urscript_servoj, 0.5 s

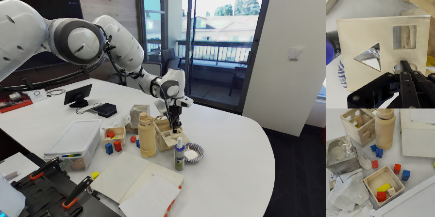R joints -18 58 1 -78 -2 134 26, 683 -219 141, -4 0 -100, 69 72 -2, 0. Camera 16 -546 658, 77 46 -45, 50 -86 -2
servoj([-0.3192, 1.0131, 0.0108, -1.3595, -0.0404, 2.3447, 0.4532])
rq_move(255)

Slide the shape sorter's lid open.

servoj([-0.3429, 0.9858, 0.0215, -1.4297, -0.0397, 2.3790, 0.4106])
